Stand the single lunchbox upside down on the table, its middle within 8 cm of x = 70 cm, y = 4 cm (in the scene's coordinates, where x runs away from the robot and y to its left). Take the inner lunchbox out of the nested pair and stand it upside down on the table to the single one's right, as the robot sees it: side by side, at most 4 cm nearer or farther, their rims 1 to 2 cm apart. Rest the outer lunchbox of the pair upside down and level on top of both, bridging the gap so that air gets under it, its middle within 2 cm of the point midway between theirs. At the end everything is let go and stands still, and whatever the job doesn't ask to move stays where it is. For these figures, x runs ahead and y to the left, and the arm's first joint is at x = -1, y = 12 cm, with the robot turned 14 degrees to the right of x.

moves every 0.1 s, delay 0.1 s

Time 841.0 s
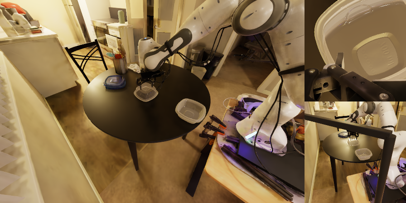C543 R489627424500600503407501464087e584507373

hold
R500492499500503500500
R499484497500507500500
R496472488500514500460
R492459477499520500460
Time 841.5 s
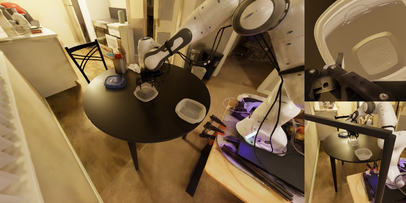C543 R489626424500600503405501468087e585507373

R488458463499525499460
R486461453499527499460
R486478450498530499460
R487494450498531500460
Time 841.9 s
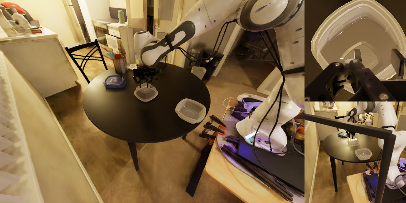C543 R484617415501600505400501493037e585503368

R492513459497533500472
R495525468497534500488
R496531482497533501495
R495534491497530502500
